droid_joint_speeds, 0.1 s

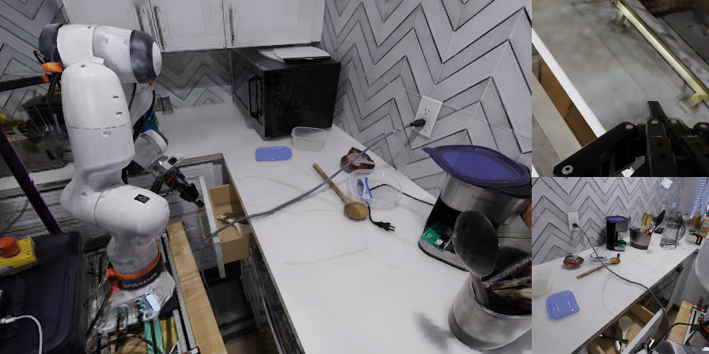R joints 45 11 28 -148 -51 115 85, 220 249 -86, 47 -57 -67, -27 64 -72, 1. Camera 112 -558 582, 36 74 -57, 90 -44 -1

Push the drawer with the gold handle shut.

[0.03, 0.12, -0.13, 0.05, -0.43, -0.09, 0.33, 1.00]
